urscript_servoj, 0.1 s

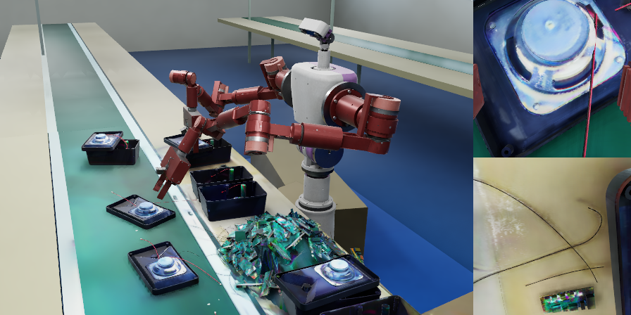R joints 157 -38 -126 -106 84 127 47, 386 -411 140, 1 0 -100, -3 -100 0, 92. L joints -9 104 27 -70 -74 63 -93, 609 -77 96, 54 -2 -84, -1 -100 1, 64. Camera 945 1677 874, -32 -88 -34, -94 34 0
servoj([2.7340, -0.6601, -2.1963, -1.8510, 1.4627, 2.2184, 0.8148]) # right
rq_move(0) # right
servoj([-0.1631, 1.8207, 0.4660, -1.2177, -1.2949, 1.1003, -1.6240]) # left
rq_move(78) # left

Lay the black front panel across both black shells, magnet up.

servoj([-0.1672, 1.8313, 0.4954, -1.1863, -1.2816, 1.0680, -1.6039]) # left
rq_move(77) # left
